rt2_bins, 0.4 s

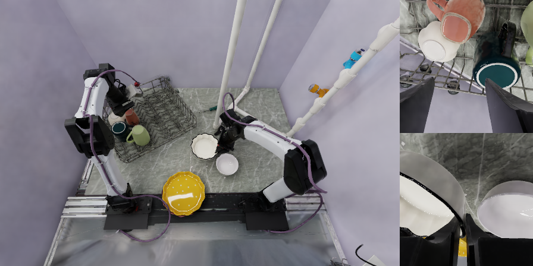R 235 -102 96, 15 29 -95, -32 -89 -32, 6. L 430 391 173, 25 -3 -97, -83 -52 -20, 64. Camera -123 6 855, 52 -2 -86, -1 -100 2

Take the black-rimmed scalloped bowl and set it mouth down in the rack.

0 132 147 150 131 100 156 255 79 66 145 89 147 145 71
